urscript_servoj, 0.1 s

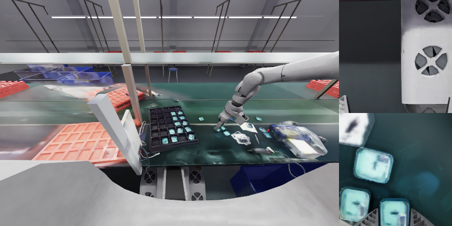R joints 25 -58 -134 -92 -91 53 -10, 261 -341 24, 13 8 -99, -57 82 0, 35. L joints 151 1 -9 -121 -1 33 -8, -176 288 -242, 37 0 -93, 0 -100 0, 118. Base. Camera -229 24 564, 78 0 -63, 0 -100 0
servoj([0.4422, -1.0075, -2.3411, -1.6056, -1.5904, 0.9320, -0.1798]) # right
rq_move(181) # right
servoj([2.6345, 0.0157, -0.1500, -2.1126, -0.0115, 0.5738, -0.1438]) # left
rq_move(3) # left
set_base([0.000, 0.000, 0.0000])

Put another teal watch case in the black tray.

servoj([0.4790, -1.0170, -2.3380, -1.6336, -1.5584, 0.9728, -0.1578]) # right
rq_move(190) # right
set_base([0.000, 0.000, 0.0002])
